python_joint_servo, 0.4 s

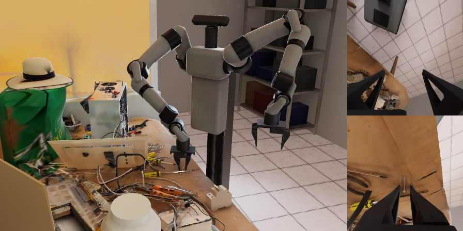R joints -58 14 -89 -90 -58 -36 -56, 349 70 12, 5 3 -100, -50 87 0, 22. L joints -31 129 -51 -135 -55 -43 -19, 239 392 170, 0 0 -100, -37 93 0, 89. Torso joints 651. Base. Camera 1388 789 713, -76 -56 -34, -59 80 0
right.servo_j([-1.011, 0.242, -1.550, -1.578, -1.016, -0.633, -0.985])
right.gripper.move(0.022)
left.servo_j([-0.538, 2.246, -0.885, -2.355, -0.968, -0.754, -0.338])
left.gripper.move(0.089)
torso.move(0.651)
base.move(0.000, 0.000, 0.000)

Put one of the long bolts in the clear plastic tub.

right.servo_j([-1.012, 0.241, -1.550, -1.577, -1.017, -0.633, -0.981])
right.gripper.move(0.000)
